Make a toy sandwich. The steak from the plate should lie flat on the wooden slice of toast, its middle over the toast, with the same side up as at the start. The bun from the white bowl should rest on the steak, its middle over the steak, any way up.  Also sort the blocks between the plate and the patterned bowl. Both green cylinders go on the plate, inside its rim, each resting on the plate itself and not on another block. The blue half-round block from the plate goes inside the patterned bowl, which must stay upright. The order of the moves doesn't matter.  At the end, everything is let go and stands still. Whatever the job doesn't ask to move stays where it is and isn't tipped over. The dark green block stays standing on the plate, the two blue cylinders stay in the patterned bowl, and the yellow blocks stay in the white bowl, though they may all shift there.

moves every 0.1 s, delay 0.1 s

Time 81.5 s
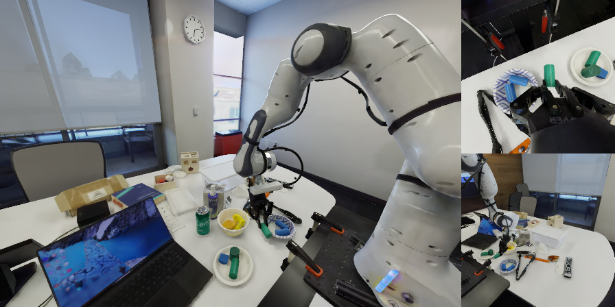C520 R539635384518586452404504471029e562474370

R471494458496524503490
R472494459497524503490
R474493462497523503490
R481492470498517503490
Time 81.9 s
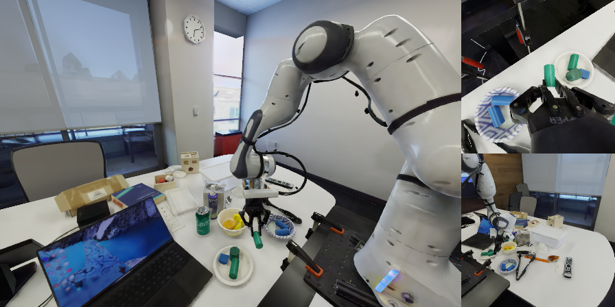C520 R531635374507584446400502490029e562474370

R485493474499514502490
R487493478500512502490
R488493479500511502490
R490494481500509502490
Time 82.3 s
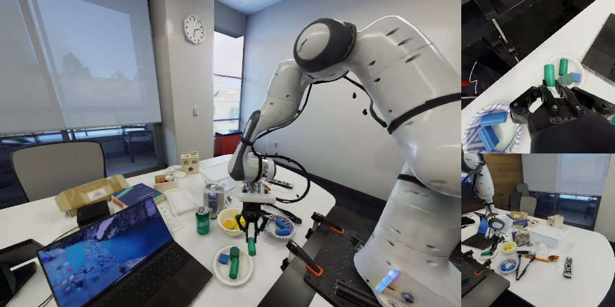C520 R525636367498583444400500504029e562474370

R493494484500508501490
R495495487500506501490
R496497489500504501490
R496499489500503501490
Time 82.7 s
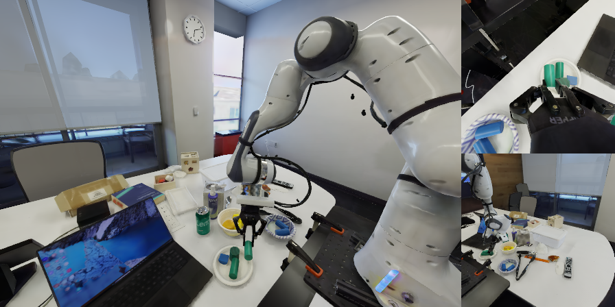C520 R523636363495582444400499508029e562474370

R496500489501503501490
R496502489501503500490
R498502490500503500490
R500501492
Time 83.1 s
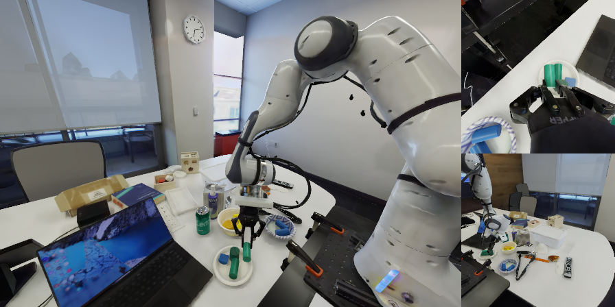C520 R521636362494583444400499508029e562474370

R500501494
R500500495
R500500495
R500499495
